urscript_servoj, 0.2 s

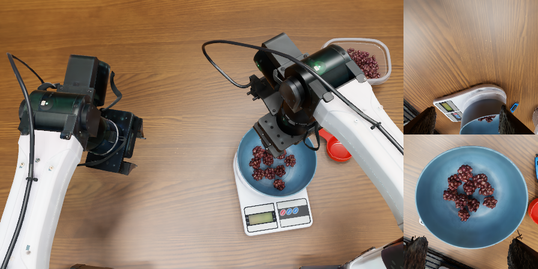R joints 28 96 92 -88 -1 -3, 264 -110 207, -1 0 -100, 52 -86 -1, 60. L joints -8 81 75 -77 17 -84, 250 167 209, 8 -29 -95, 96 -25 15, 48. Camera 33 42 912, 33 0 -95, -4 -100 -1
servoj([0.4917, 1.6839, 1.6070, -1.5313, -0.0145, -0.0440]) # right
rq_move(84) # right
servoj([-0.1412, 1.4132, 1.3152, -1.3416, 0.2881, -1.4690]) # left
rq_move(116) # left

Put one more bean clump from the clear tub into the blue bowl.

halt
